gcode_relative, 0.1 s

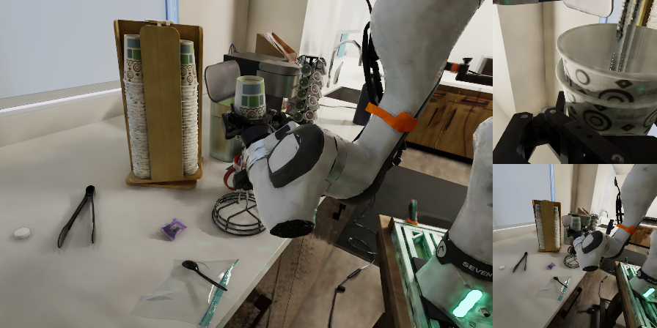R 520 -90 315, 47 -85 25, 88 47 -5, 80. Camera 354 550 521, 21 -85 -48, -95 -29 9

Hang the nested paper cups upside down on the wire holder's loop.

G91 G1 X0.0 Y0.0 Z0.0 A0.0 B0.0 C0.0 S89.0
